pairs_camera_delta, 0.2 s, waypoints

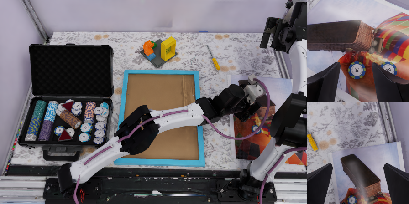R 446 -207 909, 21 -29 93, 97 21 -15, 85. L 372 15 970, 86 -15 48, 40 78 -48, 53. Camera 929, -2 -51 -86

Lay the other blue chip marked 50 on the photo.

R: position x=+0 y=+0 z=+0 grip=+1 | L: position x=-32 y=-11 z=-47 rotation rx=-0.1 ry=+0.1 rz=+0.2 grip=+1
